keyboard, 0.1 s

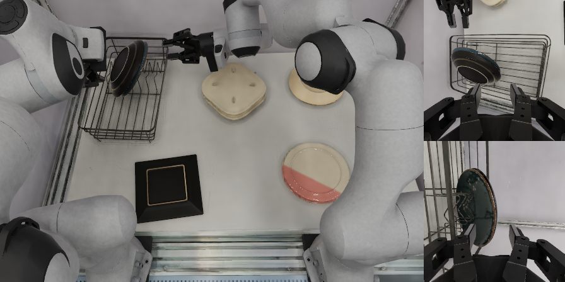R -170 786 782, -99 17 1, -17 -99 2, 48. L -320 637 576, 7 89 44, 1 45 -90, 42. Camera 973, -3 87 48, 100 4 0

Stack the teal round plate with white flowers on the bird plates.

R> d1 L> x1
